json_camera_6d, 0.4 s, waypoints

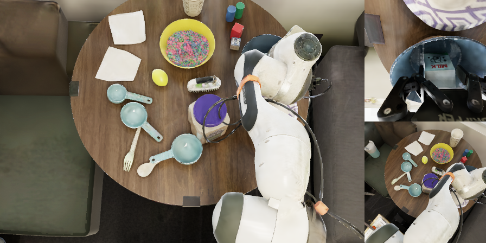R 269 -183 1295, -7 -3 100, -99 15 -7, 71. Camera 1219, 0 -30 -95
{"arm": {"position": [0.269, -0.183, 1.295], "rotation": [0.148, 0.988, 0.036, -0.986, 0.151, -0.068], "gripper": 0.071}}

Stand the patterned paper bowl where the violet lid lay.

{"arm": {"position": [0.274, -0.184, 1.273], "rotation": [0.160, 0.987, 0.013, -0.984, 0.160, -0.078], "gripper": 0.070}}
